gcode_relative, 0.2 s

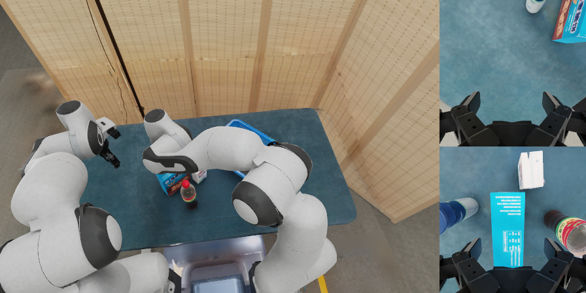R 446 153 202, -2 0 -100, -79 -62 1, 85. L 452 392 274, 3 1 -100, -67 -74 -3, 85. Camera -97 -27 1148, 55 -3 -83, -7 -100 -1

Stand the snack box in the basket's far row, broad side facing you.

T1 G91 G1 X0.2 Y-0.4 Z-0.2
T2 G91 G1 X0.0 Y0.0 Z0.0 A0.0 B-0.2 C0.0 S84.5
